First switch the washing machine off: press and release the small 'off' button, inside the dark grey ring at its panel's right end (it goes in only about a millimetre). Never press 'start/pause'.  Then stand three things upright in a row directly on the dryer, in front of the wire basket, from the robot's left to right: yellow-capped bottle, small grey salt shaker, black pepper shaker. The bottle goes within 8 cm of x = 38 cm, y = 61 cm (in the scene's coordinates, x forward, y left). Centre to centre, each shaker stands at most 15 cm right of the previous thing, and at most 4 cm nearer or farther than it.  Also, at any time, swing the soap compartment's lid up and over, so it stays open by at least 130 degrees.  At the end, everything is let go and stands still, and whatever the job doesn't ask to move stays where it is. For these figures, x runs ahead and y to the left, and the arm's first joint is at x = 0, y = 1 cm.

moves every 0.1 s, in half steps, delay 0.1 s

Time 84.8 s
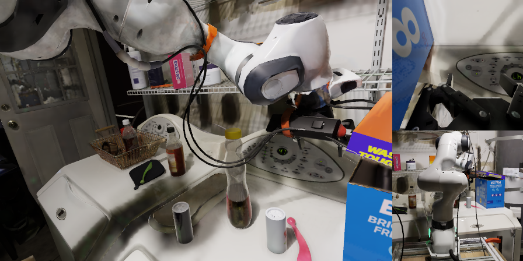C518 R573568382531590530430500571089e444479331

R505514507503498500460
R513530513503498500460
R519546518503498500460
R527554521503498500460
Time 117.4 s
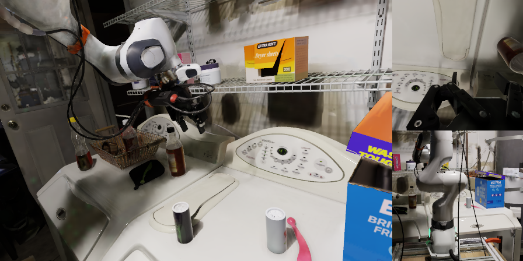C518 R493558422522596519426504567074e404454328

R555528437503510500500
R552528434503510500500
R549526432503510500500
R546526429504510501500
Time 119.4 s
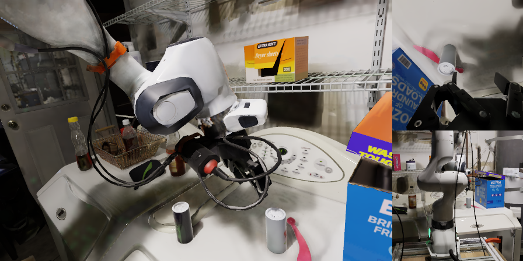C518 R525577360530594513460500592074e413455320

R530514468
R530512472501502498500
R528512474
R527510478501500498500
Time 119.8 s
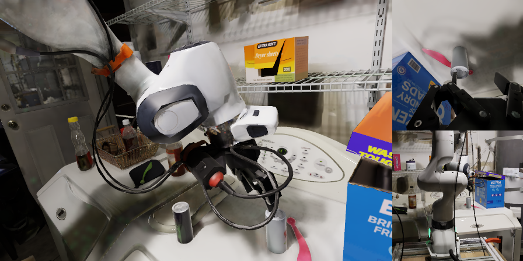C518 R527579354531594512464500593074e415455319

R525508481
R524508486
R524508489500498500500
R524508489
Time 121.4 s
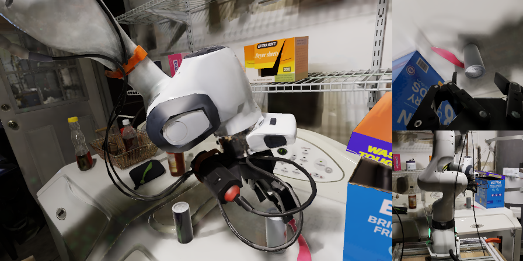C518 R533581348532594512464500593074e419457320

R494498501
R494498501
R494498501
R494498501
R494498501
R497516500
R502532501
R504544501
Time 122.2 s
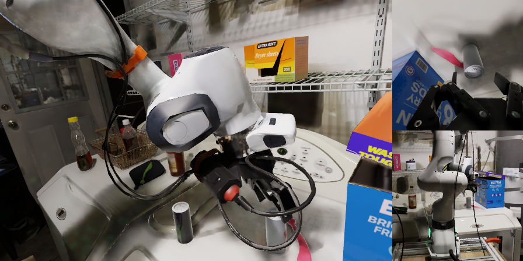C518 R532581348531594512464500593074e419457320

R506548502
R512544504
R516536505
R519530508501500493500
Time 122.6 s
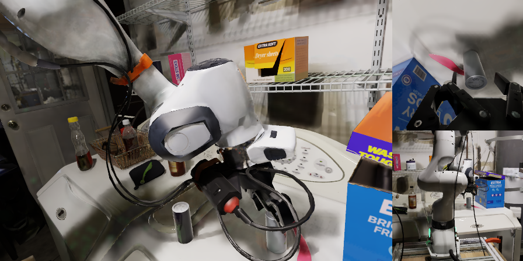C518 R531587348529595512465499594074e422459321

R521526506501502493500
R521526506501500493500
R521526506
R519522508
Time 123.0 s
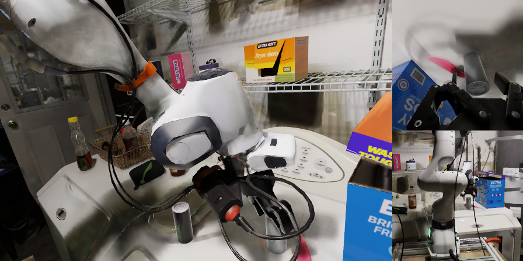C518 R532590348530595512465500594074e424460322

R518516506
R516510505
R518506504
R518504504
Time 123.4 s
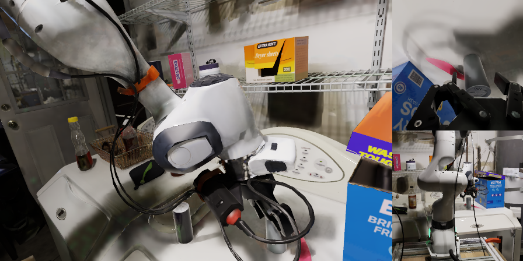C518 R532592348530595512465500594074e425461322

R515504504
R513506503
R508506499
R506504499
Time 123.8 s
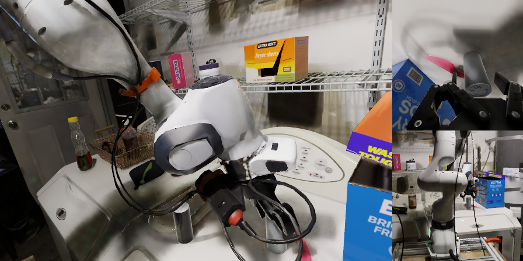C518 R534592349532594512465500594074e426461322

hold
hold
hold
hold
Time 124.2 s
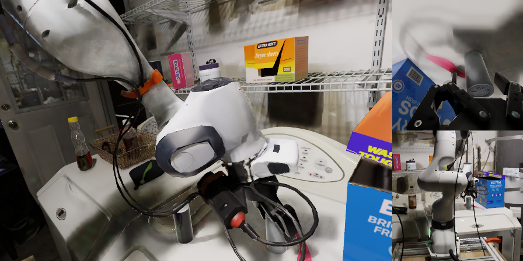C518 R534593349532594512465500594074e427462322

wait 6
R497498500499500502460
R497498500499500502460
R497498500499500502460
R497498500499500502460
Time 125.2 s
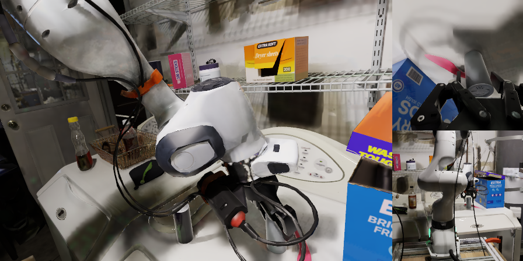C518 R534593349532594512465500594056e427462322

R497498500499500502460
R497498500499500502460
R497498498499502502460
R497498498500502503460
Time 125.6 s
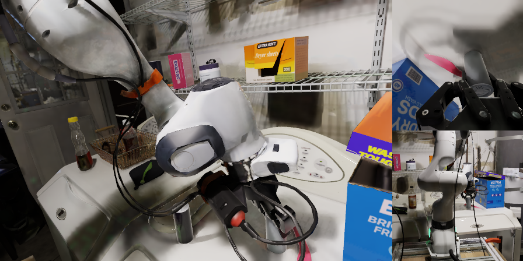C518 R534593349532594512464500593042e427462323

hold
hold
hold
hold
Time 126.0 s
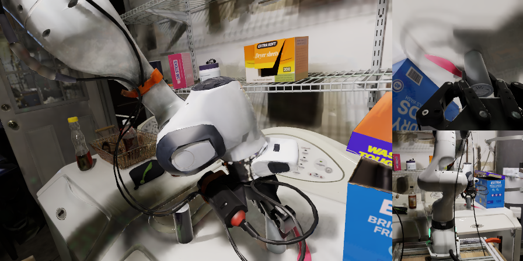C518 R534593349532594512465500594042e427462323

R498454499
R498410499
R500368500
R499344502
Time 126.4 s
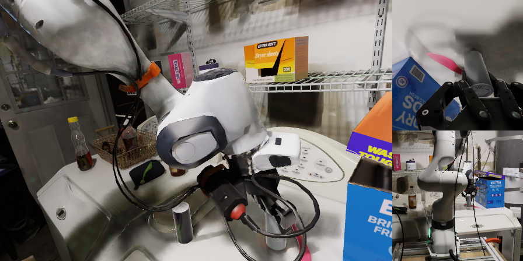C518 R534588348531595512465500594042e424460322

R495382503
R493430502
R495476503
R498504503
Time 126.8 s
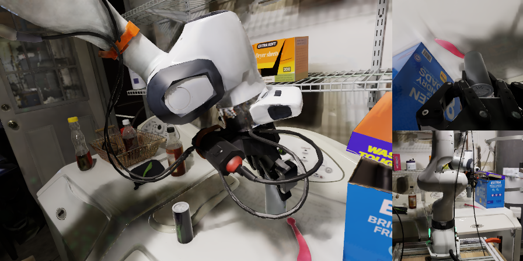C518 R534569348531594512466499594042e414455318

R499512504
R499510504
R502508504
R506504502
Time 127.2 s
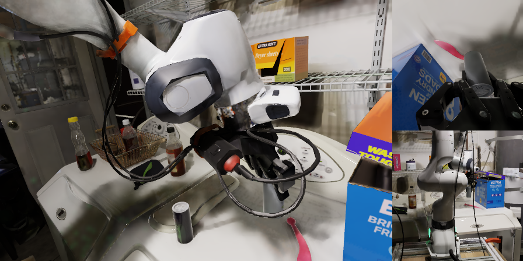C518 R533570348530595512465499594042e413455318

R507502501
R508500499
R507500501
R506500502
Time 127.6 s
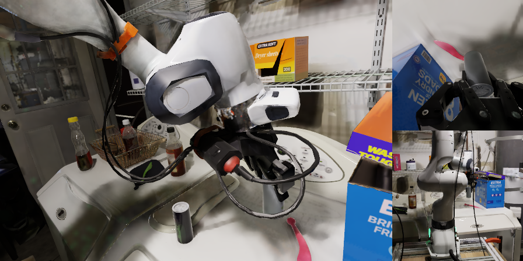C518 R533570349530594512465499594042e414455318

R504500501
hold
hold
hold
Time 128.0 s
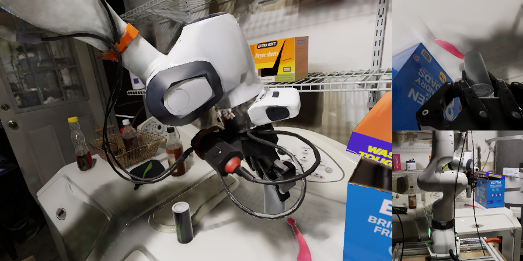C518 R534570349531594512465500594042e414455318

R483504525500494500490
R464510548500490500490
R449514567500486500490
R436516577501484498490
R431514578501482498490
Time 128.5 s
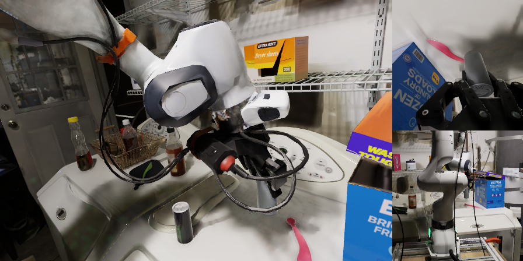C518 R531572355531594513461500592042e413455319

R429510574500484500490
R427506570500484500490
R428502568500484500490
R427500567503484500490
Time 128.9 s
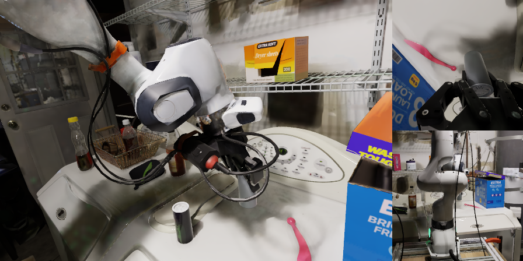C518 R522576368530594515453500588042e412455322

R427502567503484500490
R427502567503484500490
R427502567502484501490
R427502567500484500490
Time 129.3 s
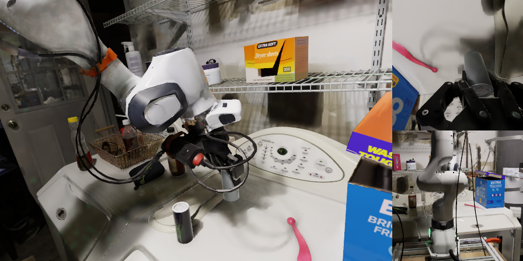C518 R513578379528594518445500584042e410454323

R428502568500484500490
R429502567501484498490
R427502562501484498490
R426504561500484500490
